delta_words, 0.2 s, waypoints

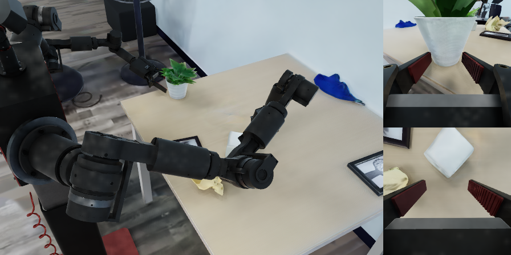R 228 889 901, -11 97 21, 88 0 47, 86. L -106 951 1385, 80 31 -51, -54 0 -84, 67. Camera 985, 0 66 75, 100 0 0

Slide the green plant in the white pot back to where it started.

R right 7 up 24 near 9 tipaway 0 L right 21 down 2 near 29 tipaway 0 open 1
